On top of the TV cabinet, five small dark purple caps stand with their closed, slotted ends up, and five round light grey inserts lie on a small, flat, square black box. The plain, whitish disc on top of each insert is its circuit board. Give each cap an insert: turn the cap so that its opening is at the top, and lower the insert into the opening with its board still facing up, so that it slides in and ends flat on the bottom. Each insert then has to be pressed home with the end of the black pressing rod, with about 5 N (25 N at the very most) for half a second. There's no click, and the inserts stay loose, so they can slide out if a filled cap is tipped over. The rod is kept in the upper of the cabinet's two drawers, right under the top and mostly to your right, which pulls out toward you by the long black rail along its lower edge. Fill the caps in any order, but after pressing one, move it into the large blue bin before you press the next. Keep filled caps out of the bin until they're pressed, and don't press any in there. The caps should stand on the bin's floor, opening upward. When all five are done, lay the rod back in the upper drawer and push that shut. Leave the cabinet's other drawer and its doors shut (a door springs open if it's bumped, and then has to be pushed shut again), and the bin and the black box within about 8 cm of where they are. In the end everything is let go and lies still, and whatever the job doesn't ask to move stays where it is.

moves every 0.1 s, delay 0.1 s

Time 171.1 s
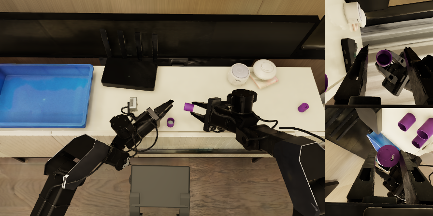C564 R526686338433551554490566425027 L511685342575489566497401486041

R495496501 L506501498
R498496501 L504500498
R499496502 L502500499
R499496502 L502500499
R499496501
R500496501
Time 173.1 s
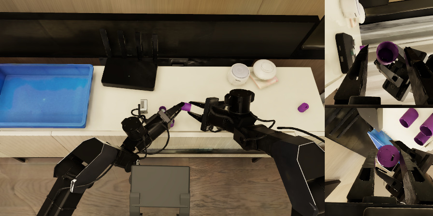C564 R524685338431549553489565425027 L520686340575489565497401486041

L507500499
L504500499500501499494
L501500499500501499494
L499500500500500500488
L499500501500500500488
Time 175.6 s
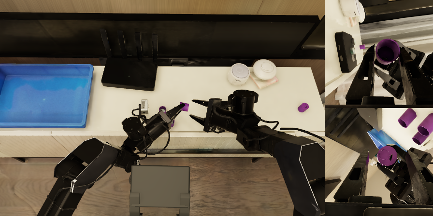C564 R527685338431549553490566426043 L519686339575489565499401485026

R517501502511497486495 L481504499505496516500
R516501502511496486500 L482505498505496517500
R516503502511496485500 L482507498504496518500
R516503502511496484500 L482507497504497519500
R515502501510496484500 L482506497504498519500
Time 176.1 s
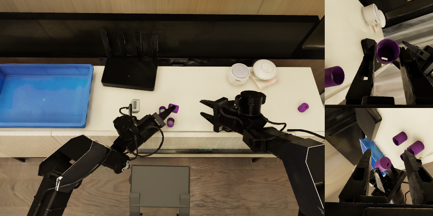C564 R534687339440554559513580441037 L511688339572505570529407476026

R515502501510496485500 L482506498504498518500
R515502501509495484500 L482506498504499518500
R515503501509495484500 L482507497503499519500
R515502502509495484500 L481506498503499519500
R515502502509495484500 L482505498503500518500
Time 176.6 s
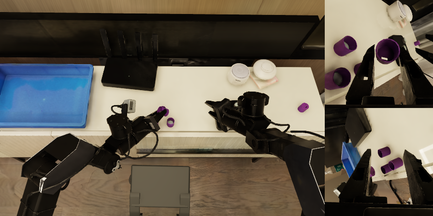C564 R541689339450558564541581458037 L502691338565522572558424470026

R515502502508495483500 L482506498503501518500
R515502502508495483500 L482507497503502519500
R515502501507494483500 L482507497503502519500
R515503501507494483500 L482506498502502519500
R516503501506494483500 L482506498501503519500
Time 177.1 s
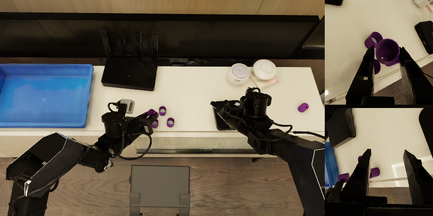C564 R547690341461562568567570475037 L494695336557538573579450464026

R515503501506494483500 L481505498502503518500
R516503501506494483500 L481504498502503518500
R515503501505494483500 L482506498501504518500
R515503501505494482500 L484509498500505518500
R515502502505494482500 L484511499500505518500
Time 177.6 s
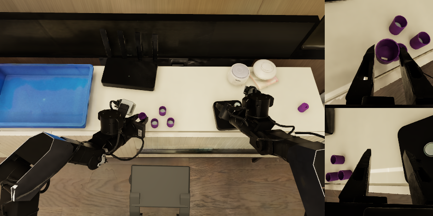C564 R554692341472565571587548491037 L485698334547554570588479457026

R515502502504494482500 L490521500500505516500
R514503501503494484500 L495528500500504513500
R510502500502496490500 L498525499499502508500
R511503500502496488500 L499518499499501503500
R514503501502494484500 L499511501
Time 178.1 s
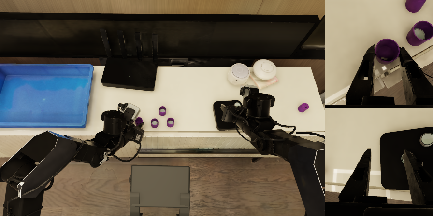C564 R560693342481566573597524503037 L482707334539563567587498451026

R514505501502494483500 L499507502
R514508501501495484500 L500505500
R508511500500497491500
R504513500500499497500
R503514500
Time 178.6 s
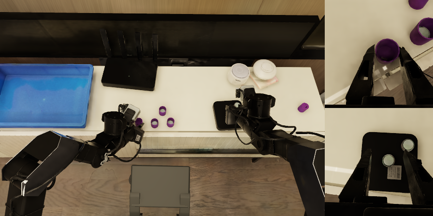C564 R565694343490566574599502512037 L482709335539563567587498451026

R503514499
R503512499499500498500
R503512498
R502512498
R502509498
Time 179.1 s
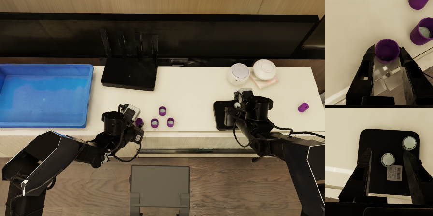C564 R565699343490566574599501512037 L482709335539563568587499451026

R502506499
R502503499
R502503499
R502502500
R502502499
R502502499
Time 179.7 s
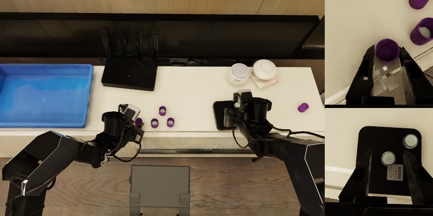C564 R565700343490567574599501512037 L482709335539563568587499451026

R502502499
hold
hold
hold
hold
R501510501 L500500500500500501516
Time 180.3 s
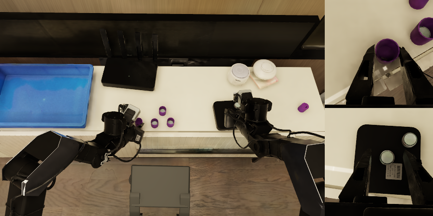C564 R565701343491567574599500512037 L482709335539563568587499451026

R501520501 L500500500500500501516
R501523499 L500499500500500500511
R500521497
R500511499499499500494
R500504500500499500494
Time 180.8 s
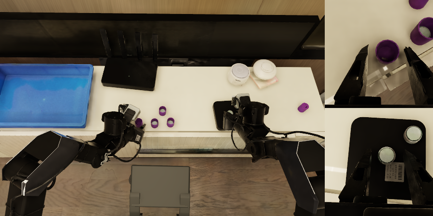C564 R566707343491567574599500512036 L482709335539563568587499451041

R500500500500500500488
R499499500500500500488
R499499500500500500488
R499499500500500500488
R499499500500500500489
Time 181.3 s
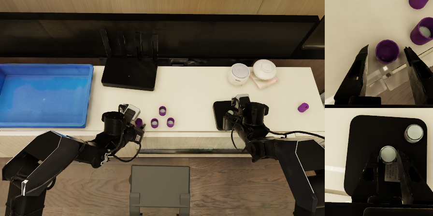C564 R566708343491567574599500512021 L482709335539563568587499451041

R499499500500500500489
R500500500500500500494
R500500500500500500494
R500500500500500500494 L500491500
R500500500500500500504 L500484500
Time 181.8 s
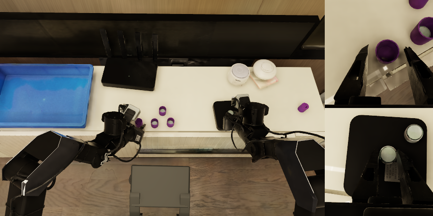C564 R566708343491567574599500512020 L482709334538563567587499451041

L500480501
L502482501
L502487500
L502490500
L501491500
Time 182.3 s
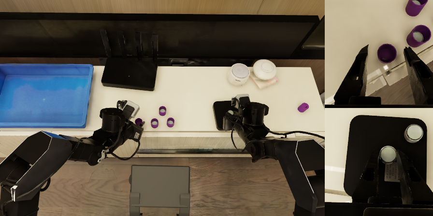C564 R566708343491567574599500512020 L481702334538563567587500451041

L501491501
L501491500
L501491500
L501494500
L502497500
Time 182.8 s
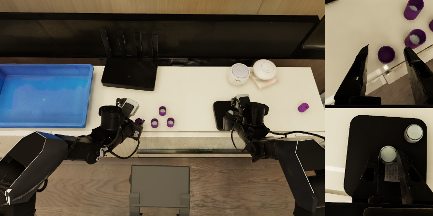C564 R566708343491567574599500512020 L481699334538563567587500451041

hold
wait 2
R498485500500498500500 L496496500500498494500
R496470499500496500500 L490493499500496489500
R495461500500495500500 L485491499500495488500
R482464502502495501500 L483492499500495488500
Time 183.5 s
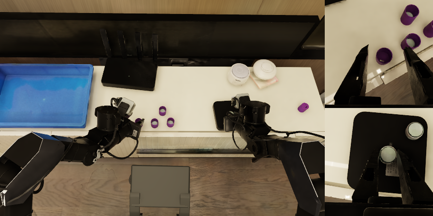C564 R566704342490570571599499515020 L480696334542559568588490454041

R469475499502494501500 L483491499500495487500
R465487496501493501500 L484493499500496489500
R463495494500493500500 L485493499500496489500
R462497495500494500500 L486493499500497489500
R457499494500493501500 L485493499500497489500
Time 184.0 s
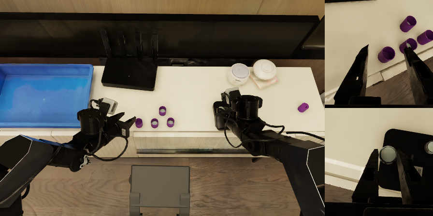C564 R553695341483568571597499524020 L474692333550550571587470460041

R470501496500495501500 L488494500500497492500
R470502495499495500500 L488495499500497492500
R467502495499494500500 L488493499499498490500
R458501494500492501500 L485493499499497489500
R470502495500495500500 L489494500500498493500
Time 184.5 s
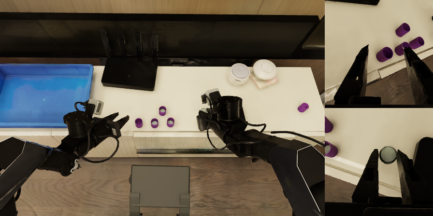C564 R537695339477568569595500532020 L469689332555542572581454464041

R470503495500495500500 L489495499500498493500
R466502494500494500500 L488493499499498489500
R459502493499493500500 L485492499499498488500
R469503494499495500500 L488495500499498493500
R469503495500495500500 L489495499499498493500
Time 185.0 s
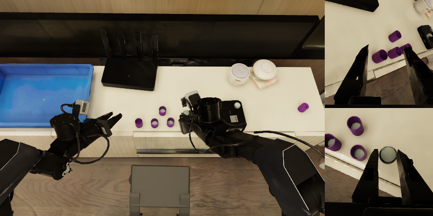C564 R522695336471568567592500540020 L464686332560534573573441467041

R466503495500494500500 L489493498499499489500
R459502493500493501500 L485493499499499488500
R470503494500495500500 L488496500499499493500
R470504494500495500500 L488496499499499493500
R466504494500495500500 L488494498498499490500
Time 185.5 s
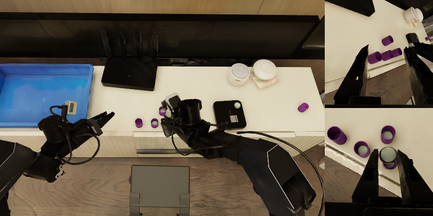C564 R508695334466568565588500547020 L460683331564525572563428470041

R459503493500493500500 L485493499498499489500
R469504493499494500500 L490496499499499493500
R471506494499495500500 L489497499499499493500
R472506495500496500500 L489496498498501491500
R471506495500496500500 L487496499498500491500
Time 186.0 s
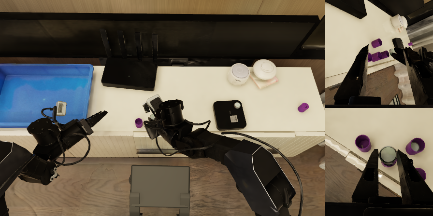C564 R494695333461567562585500553020 L455680330568516572549417472041

R474507494500496500500 L489497500498499493500
R484506496500497500500 L493499499499500496500
R491510497 L497501500
R495512499 L498501500
R496512500
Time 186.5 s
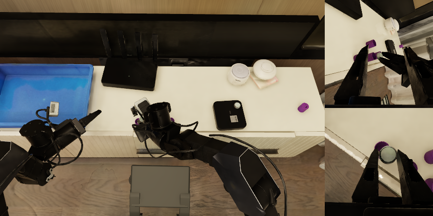C564 R486697331458567561582500557020 L452678330569512571542413474041

R496511500
R497510500
R497509500
R498506500
R499506501
